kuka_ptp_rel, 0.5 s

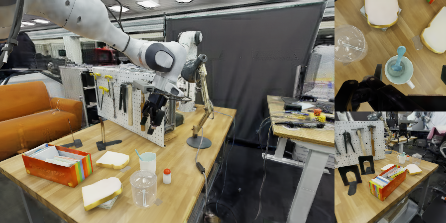R joints 6 46 -27 -74 28 93 8, 636 -89 215, -31 26 -91, 57 82 4, 84. Camera 141 -463 486, 83 46 -30, 49 -87 1

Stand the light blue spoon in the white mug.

PTP_REL {A1 -0.21, A2 -0.32, A3 0.51, A4 -0.42, A5 -0.36, A6 0.49, A7 -0.07}
GRIP(87.7)
